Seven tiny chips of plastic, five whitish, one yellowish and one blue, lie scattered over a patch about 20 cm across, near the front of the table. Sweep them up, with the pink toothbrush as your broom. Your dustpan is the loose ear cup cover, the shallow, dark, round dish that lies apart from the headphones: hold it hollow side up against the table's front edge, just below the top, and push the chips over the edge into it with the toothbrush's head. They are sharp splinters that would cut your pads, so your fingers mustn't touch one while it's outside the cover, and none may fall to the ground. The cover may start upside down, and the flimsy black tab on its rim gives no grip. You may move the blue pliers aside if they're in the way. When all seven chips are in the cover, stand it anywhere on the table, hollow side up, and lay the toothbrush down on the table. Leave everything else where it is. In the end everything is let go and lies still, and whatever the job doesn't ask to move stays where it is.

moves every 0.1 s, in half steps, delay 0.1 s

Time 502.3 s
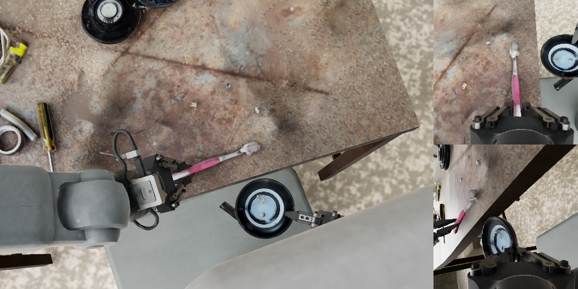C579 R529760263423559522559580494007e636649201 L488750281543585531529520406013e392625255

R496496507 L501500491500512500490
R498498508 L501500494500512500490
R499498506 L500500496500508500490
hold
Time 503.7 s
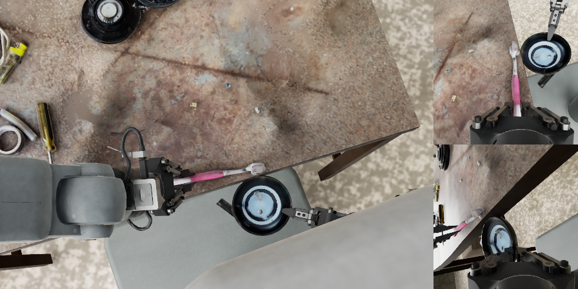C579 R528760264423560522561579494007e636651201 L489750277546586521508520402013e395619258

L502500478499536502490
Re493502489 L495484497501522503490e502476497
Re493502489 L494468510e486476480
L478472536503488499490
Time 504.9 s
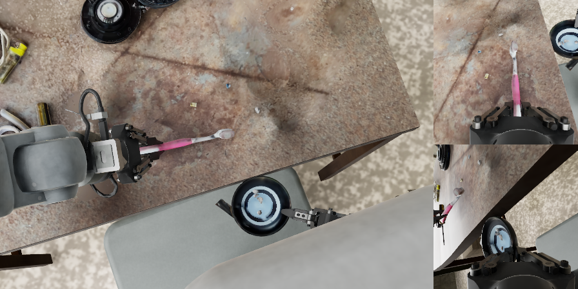C579 R528760264423560522560580494007e635651199 L472745294543586527521520404013e387615247

L463506541500480500490
L457508547500476500490
L459508543500482500490
L472506530500488500490e488520485
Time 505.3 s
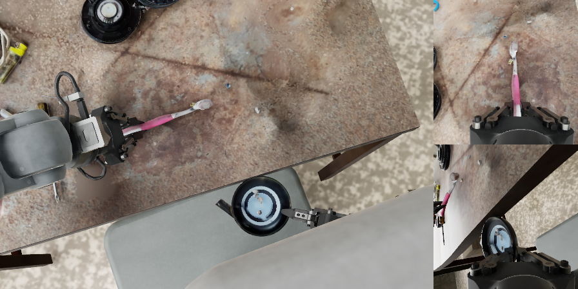C579 R528760264423560522560580494007e635651199 L465746302538586533534520408013e385617245

L478504524500488500490e488520485
L486516515500492500490
L496528507
L503524495
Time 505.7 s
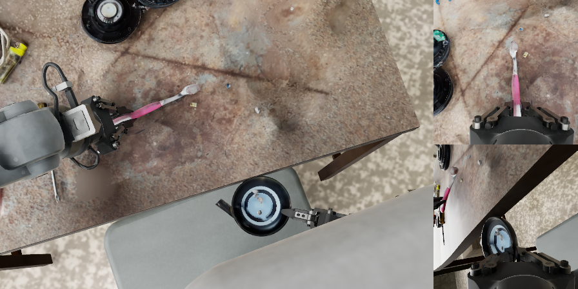C579 R528760264423560522560580494007e635651199 L462749305537586535539520410013e384620244

L505514489
L510506476
L515504460
R491500495 L518504455497502501490
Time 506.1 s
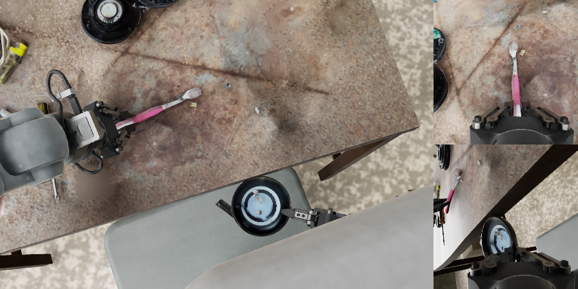C579 R528760264423560522560580494007e635651199 L463750302537586535539520410013e384621244

R481500489 L519502458497506501490
R473500486 L516502458499508502490e493510489
R472500488e482516475 L513502459499506502490e491510488
R473500491e479518473 L516502458497506501490
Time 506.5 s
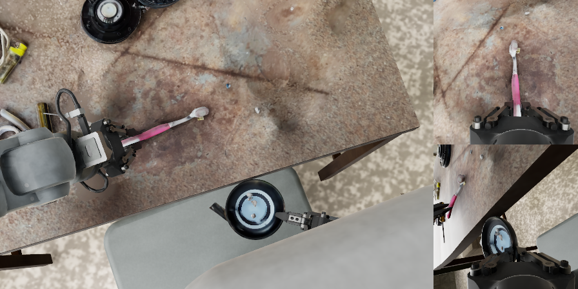C579 R524760262423560522561579495007e633653197 L466750294537587533535520409013e383622242

R474500493 L517502461499508502490
R472500492 L512502461499508502490
R473500491 L511500460499508502490
R473498491 L511500460499508502490
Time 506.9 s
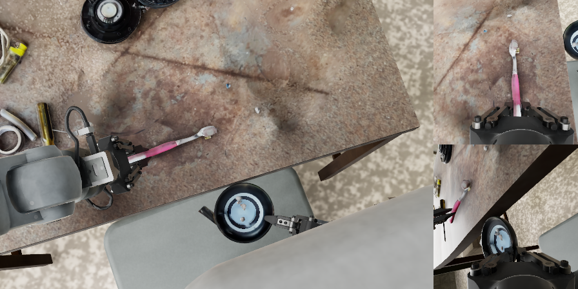C579 R519760260423560522560579494007e630656194 L469750287538587531529520407013e382622241

R473500491e475518473 L512500461500508500490
R473500491e472518469 L510500464500506500490
R477498495 L507500469497504501490
R482498496 L506498475499504502490
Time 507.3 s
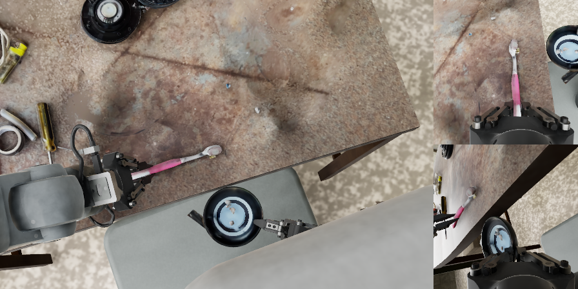C579 R514760259423560522560579494007e627659191 L471750280539587529525520405013e382622240

R489500495 L504498486
R494500499 L504500486500502500490
Re488504485 L503500488
R497502501e488504485 L503500488500502500490
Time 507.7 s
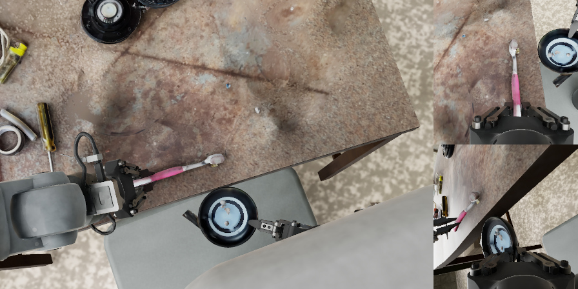C579 R513760258423560522560579494007e626661189 L471750278539588528524520405013e382622240

R500500504 L503500488
R501502503 L503500488500502500490
R501502503 L503500488500504500490e505492508
L502500489e506492509
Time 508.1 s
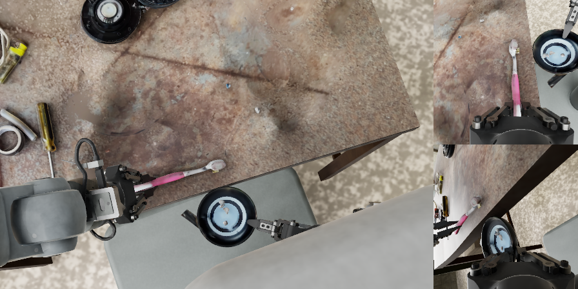C579 R512759259423560522560580494007e625661188 L471750275540587527522520404013e382622240

L501500494
L502500497
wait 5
L501500494499508502490
L503500488499516502490
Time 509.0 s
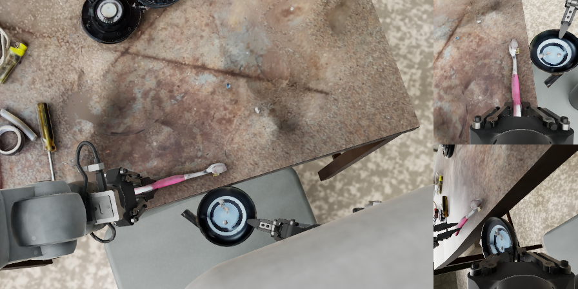C579 R512759259423560522560580494007e624661188 L472750274540588526519520404013e383620241

L501498487499520502490
L497500489500520504490
L498500487501528503490
L501500479500538500490
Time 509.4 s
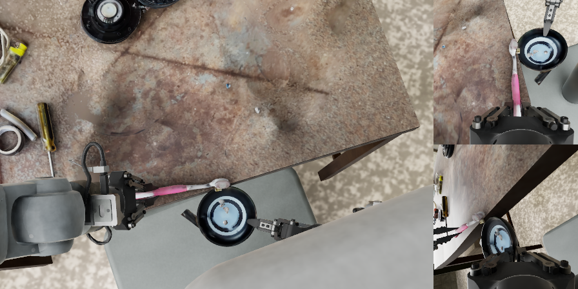C579 R512760259423560522560580494007e624661188 L473750271543588518502519402013e385616244

L493484496502522501490
L490468513e492476479
L499472539500494500490e492492486
L506484567500490500490
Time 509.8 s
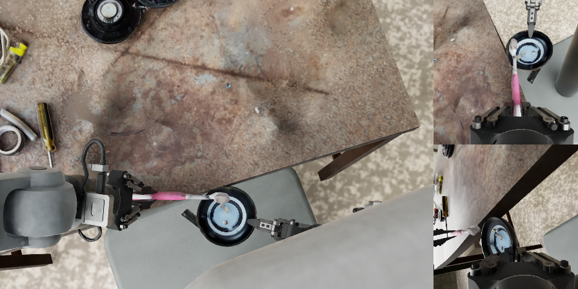C579 R512760259423560522560580494007e624661188 L473746274544588515495519402013e386612245

L505492580501488503490
L504496578501486503490
L506496579502486501490e507522516
L506496579502488501490e505524515
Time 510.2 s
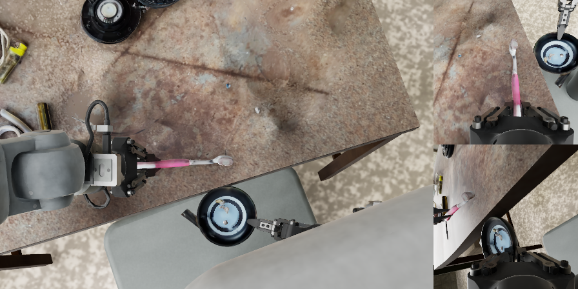C579 R512760259423560522560580494007e624661188 L474745287542589518503519402013e388613248

L504498551502492501490
L502500550502492501490
L505504561499488502490
L503502575501486503490
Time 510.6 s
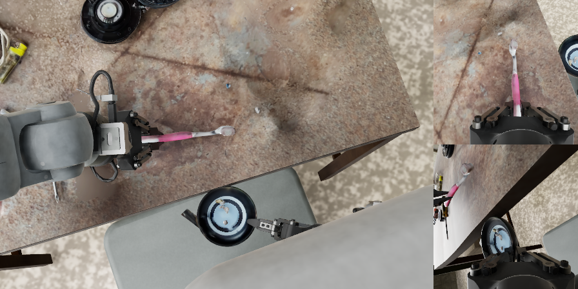C579 R512760259423560522560580494007e624661188 L475744298540589521510519402013e390617251

L503504575502486501490
L503506575502486501490
L504506578501488503490
L504504563500490500490
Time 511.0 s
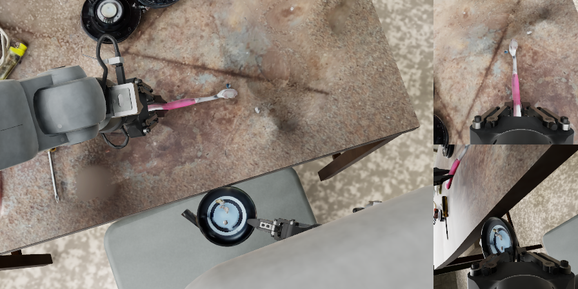C579 R512760259423560522560580494007e624661188 L476745312537590525518519404013e394619257

L501504548500492500490e512514515
L498516522
L499526509
L499524497
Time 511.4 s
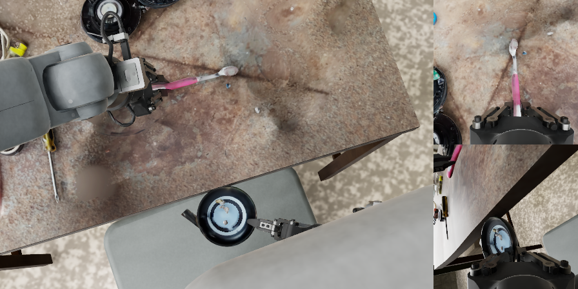C579 R512760259423560522560580494007e624661188 L477748318536589526522519404013e396622260

L501514491
L505506477
L507504462
L508502453e496492495
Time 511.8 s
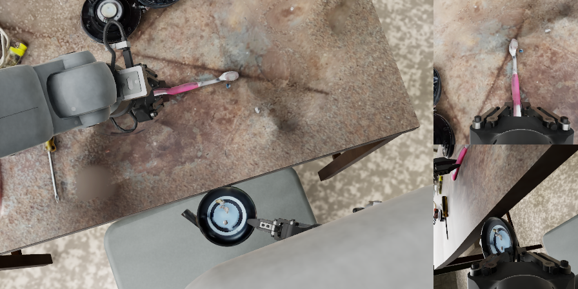C579 R512760259423560522560580494007e624661188 L477749315536589527522520404013e396623260

L510502452499500502490e499490497
L509500454
L509500454
R512500500 L507500455
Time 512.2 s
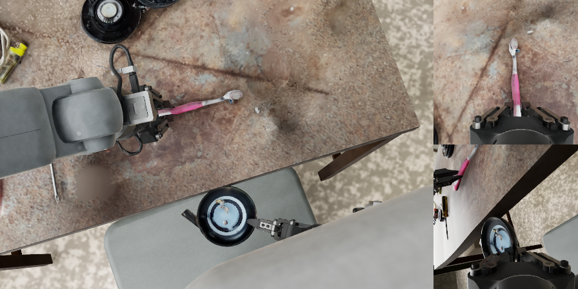C579 R512760259423560522560580494007e625661188 L479750306535590527522520404013e395622259

R524500498501500498495 L509500454499502502490e502490501
R531500503 L510502452e506488506
R529500502 L509500454
R528500503 L509500454
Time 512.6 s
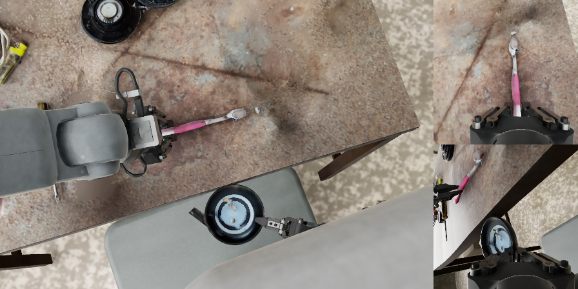C579 R517759260423560523561579494006e626658189 L481750297535590526521520404013e395621258

R528502503 L508500456
R528502503 L509500454499500502490e509490508
R528502503 L509500451e513486513
R527502502e520482521 L510500457
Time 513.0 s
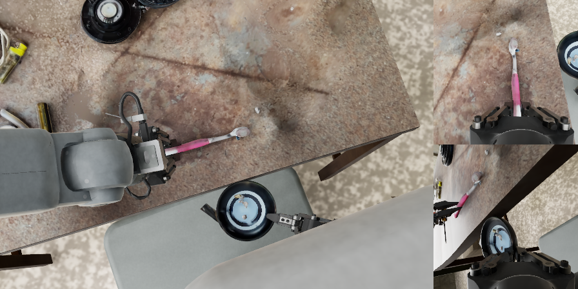C579 R522759262423560523561579494006e629655191 L483750289534590527521520404013e395621258

R522502502e522482525 L506500464
R517502499 L506500471
R510502499 L503502480e518482516
R504502500 L502502485e524476522
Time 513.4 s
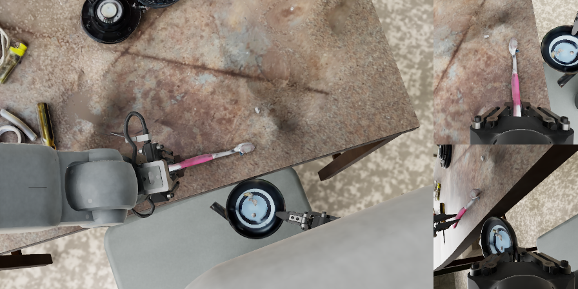C579 R526759263424560523561579494006e631653193 L484750283534590526521519404013e396620259

L499498490499502502490
R500500500e509496515 L501500487
Re511496516 L502500489
R498500496 L500500488e516488512
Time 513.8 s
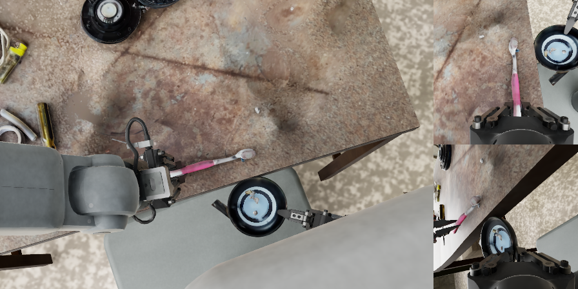C579 R526759263424560523561579494006e632653194 L484750281534591525521519404013e399617262

L501500487e519486514
R497500501 L502500489
L501500494
hold
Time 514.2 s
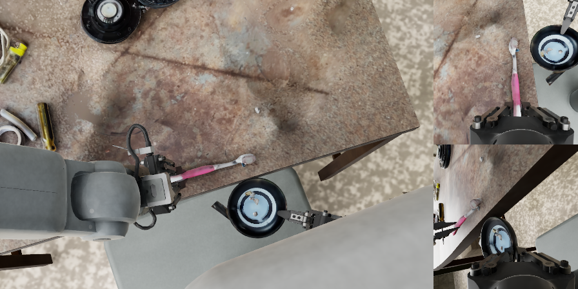C579 R526759263424561523561579494006e632653195 L484750279534591525520519404013e401616263

Le507496507
Le507496507
hold
hold
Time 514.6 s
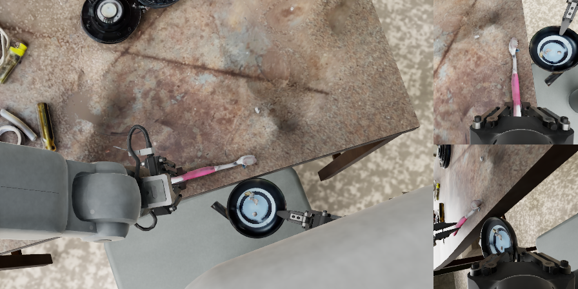C579 R526759263424560522561579494006e632653195 L485750279534591525520519404013e402614264

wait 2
L500500488501516503490
L502500478501534503490
L502502473499540502490
L499502478499538502490
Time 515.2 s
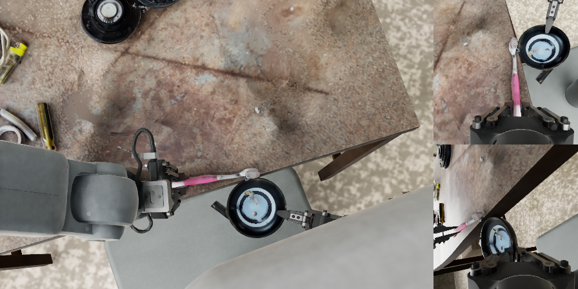C579 R526759263424560522561579494006e632653195 L486750275538591518501519402013e404611265

L496484495502522501490e491482488
L493466512502506501490e475480473
L501470540500488500490
L510484565500478500490
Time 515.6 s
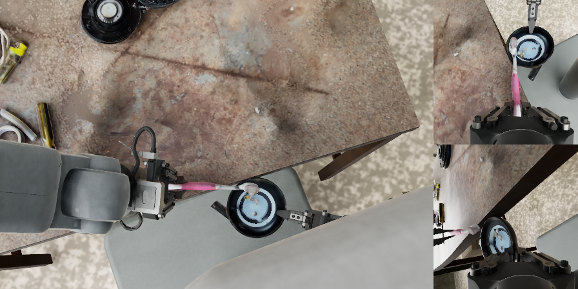C579 R526759263424560522561579494006e632653195 L485745276538591515495519402013e404608264

L509494562502480501490
L510496560502480501490
L513498567499476502490
L510498560502480501490
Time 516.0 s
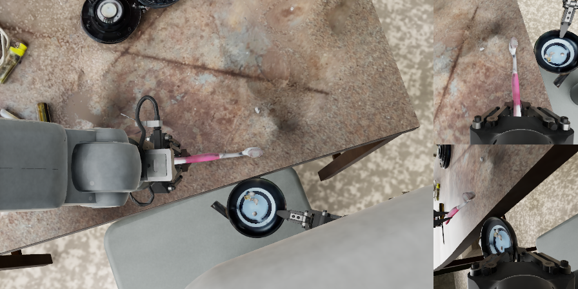C579 R526759263424560522561579494006e632653195 L487744289534592521511518402013e404609265

L511502563502480501490
L509510566499476502490
L511506558502482501490
L507506542502486501490
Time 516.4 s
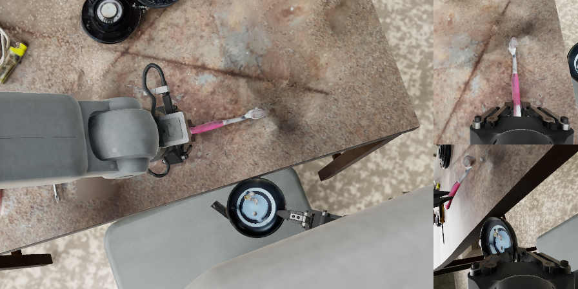C579 R526759263424560522561579494006e633653196 L489745301530592527524519405013e406613267

Re505496508 L505506534500488500490
Re505496508 L504518521500492500490e518508516
L501528510e518512516
L501526494
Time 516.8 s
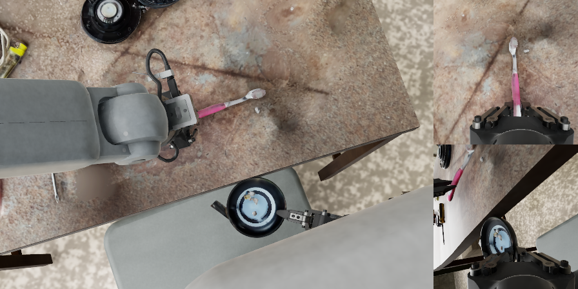C579 R526759263424560522561579494006e633653196 L490748305528592528530519407013e408615269

L501514491
R512500500499500497495 L508506475
R522502499 L514504457
R525500501 L516504447497504501490
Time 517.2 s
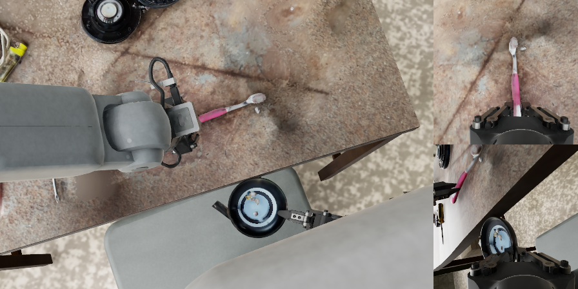C579 R527759263424561522562579494006e633652197 L491749301528591529530520407013e409617270

R526500504 L514502450497506501490
R526502507 L513502452499508502490
R526502507 L513502452499508502490
R525502506 L512502453499508502490
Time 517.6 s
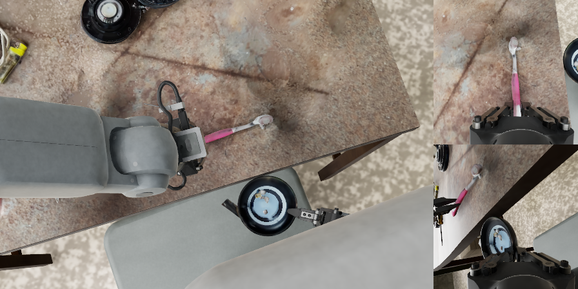C579 R532759264424561522561579494006e635649197 L494749291529592527525520405013e410618271

R520502505 L510502461499506502490e514496508
R516502505 L507504469497506501490e514494508
R511500502e509488515 L504502482
R506500501e509490515 L501500487
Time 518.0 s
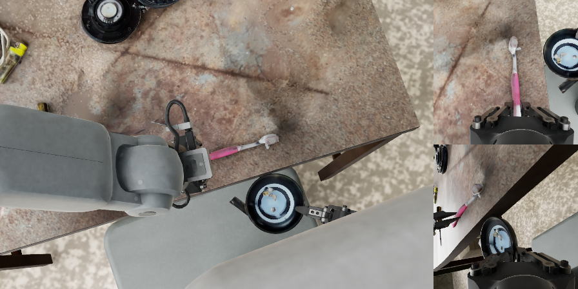C579 R535759265424561523562578494006e635648199 L495750287529592526522519404013e411618272

R502502501 L502500485
L503502483499502502490
L502502485
R499500502 L504502486
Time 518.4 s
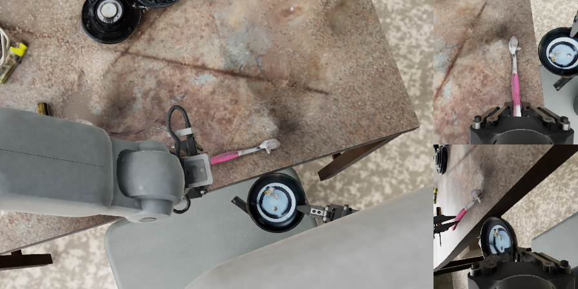C579 R535759265424561522562578494006e636647200 L495749285529592525522519404013e412618272

L503502488500502500490
L502502485
R499500502 L502502489
L502502492e509496505
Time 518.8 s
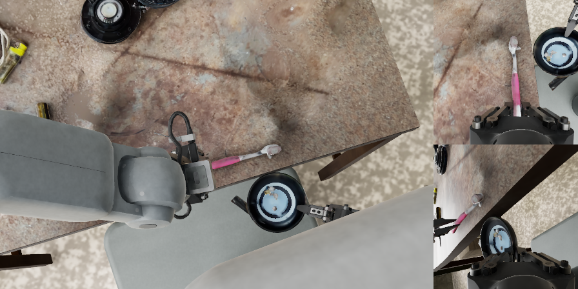C579 R535759265424561522562578494006e636647200 L496749283529592525521520404013e412618272

Le509494505
hold
hold
hold
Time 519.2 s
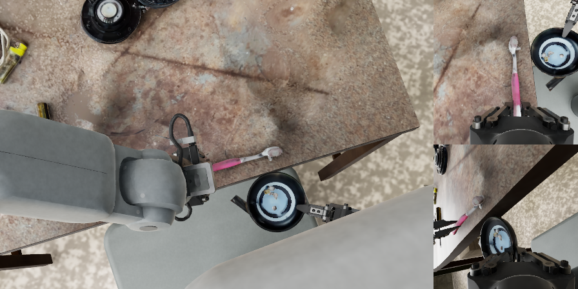C579 R534760266424561522562578494006e636647200 L496750282529592525521520404013e414617273

L500500488499518502490
L502502478500534504490
L500500477501540503490
L501500475500538500490e501486498
L498500487499522502490e486504492
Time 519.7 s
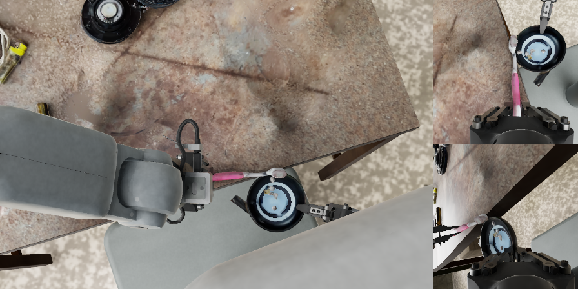C579 R534760266424561522562578494006e636647200 L497750278534593517494520402013e416612274

L497484501
L499466513
L497474512
L501490505e490498494
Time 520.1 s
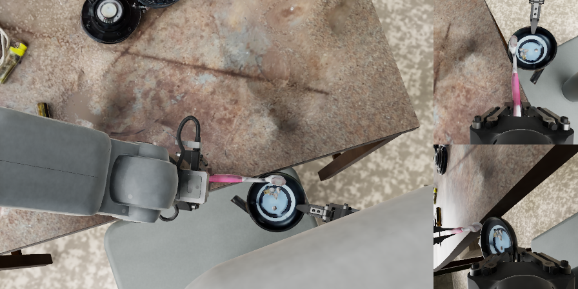C579 R534760266424561522562578494006e636647200 L496746279533593515491519402013e413610272

Le492506498
hold
hold
hold
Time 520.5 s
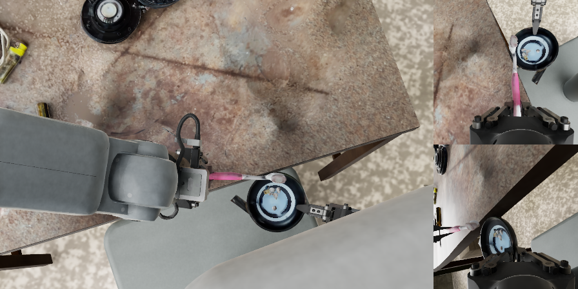C579 R534760266424561522562578494006e636647200 L496746278534593515492519402013e412609270

R502488497 L474500508492496498490
R501476494 L450500516486490496490
R500470496 L427498535483486497490
R501472498 L428498533480486497490
R501480498 L441498532487488499490e462498467
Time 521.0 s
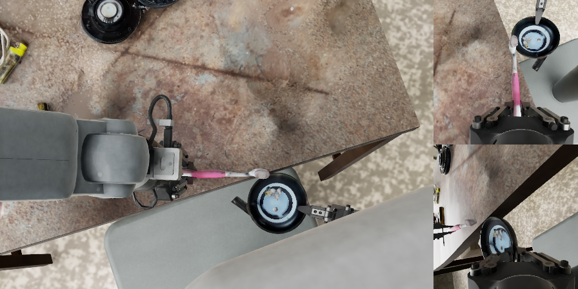C579 R535755265424561522562578494006e637643199 L485745280536593504499505400013e406607265

R501478498 L442498530487488499490e462506467
R500474500 L437500527483488497490
R500478500 L449500530488490497490
R500478500 L450500528488490500490
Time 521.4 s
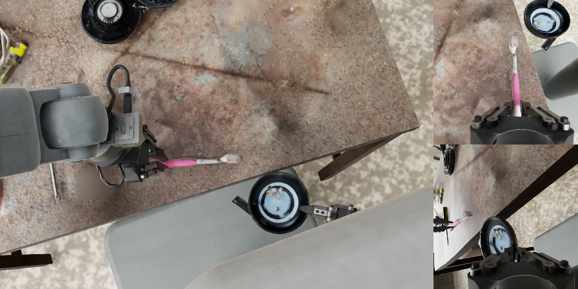C579 R535751265424561522562578494006e637640199 L474745285537593497506494400013e400607260

R499472502 L446498523485488498490
R498470511e508474510 L443502528487488499490e480510483
R498474515501500498495e508480517 L448506527489490498490
R498486522 L468514518492494498490
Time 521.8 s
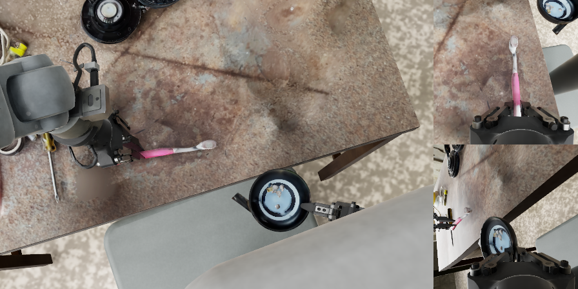C579 R535747266425562522562578494006e637637199 L465745288539591489512483402013e397608258

R495490527498500499495 L478522513496496500490
R495494532 L490524505
R491494534 L496520502
R492496533e515510540 L499516502
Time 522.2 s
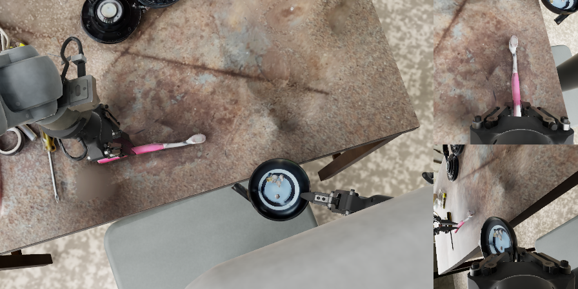C579 R534746271425563522563578492006e639638204 L462749289540591488514481403013e397611258

R495498535e517506545 L499512502
R496500530499498497495 L499510502
R496498533 L499508502
R494496534 L499504502
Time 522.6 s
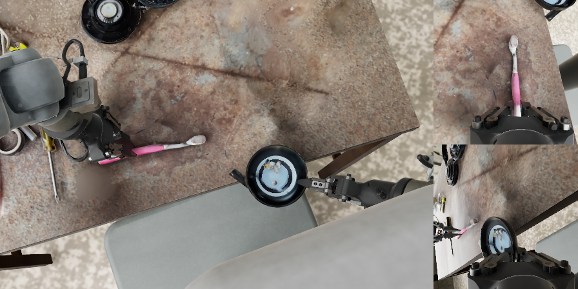C579 R533746277426563521563577491006e641640210 L462751289540591488514481403013e397612259

R494496534e511508540
R495498535500500500495e512506545
R496500533
R496500533
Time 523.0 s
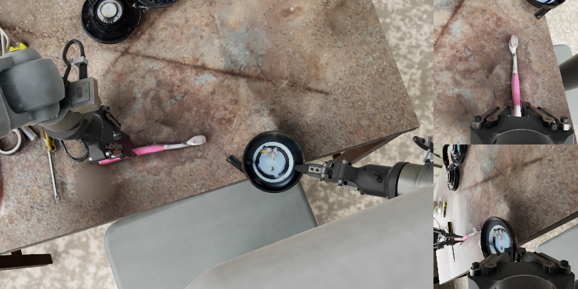C579 R532746283425563521563577491006e643642217 L462751289540591488514481403013e397613259

R497498531500498500495
R496498530e507504542
R495498535501500498495e508502545
R496500533
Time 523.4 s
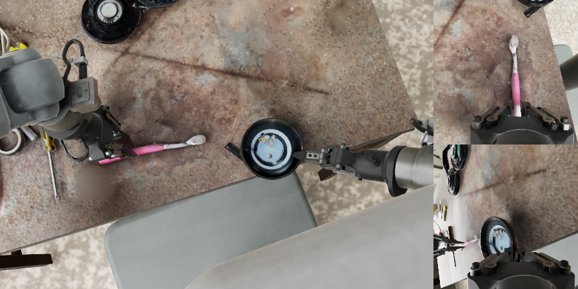C579 R531746289426564520563577490006e644644223 L462751289540591488514481403013e397613259

R495498532498498499495
R496500533
R494498534
R497500520
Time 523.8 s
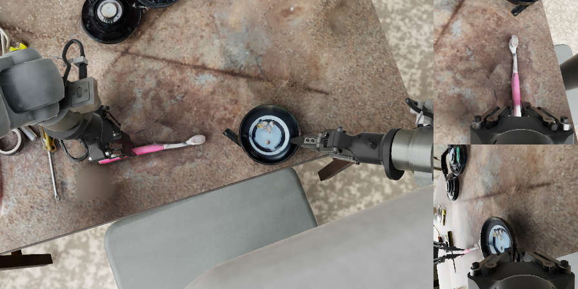C579 R530746295426564519564576490006e645645230 L462751289540591488514482403013e397613259

R498504515
R498508515e502496532
R497506517e502494534
R498504508
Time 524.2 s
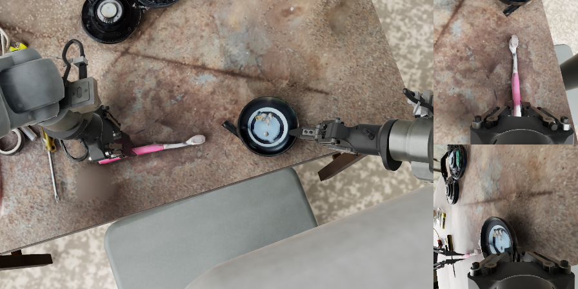C579 R530747298426564519564576490006e645645234 L462752289540591488514482403013e397613259

R498506503
R499508502
R499508502
R499508502
